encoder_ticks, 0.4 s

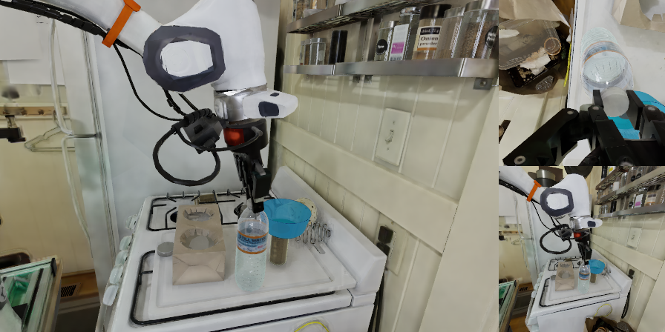R joints -6 -12 -9 -135 -1 133 -7, 500 -130 263, 17 -3 -99, 14 99 0, 28. Camera 265 -541 501, 44 83 -33, 89 -45 5
1985,1914,1942,509,2041,3565,1964,28

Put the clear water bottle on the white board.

1984,1909,1943,510,2039,3562,1971,60
